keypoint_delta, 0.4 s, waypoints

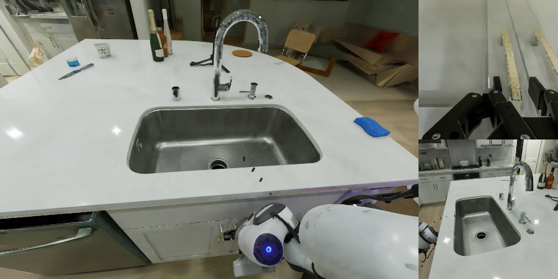R 141 777 250, -4 91 40, -99 0 -10, 38. Camera 1277, 2 69 73, 100 -3 0

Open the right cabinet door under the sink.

R500498500495499499504499500
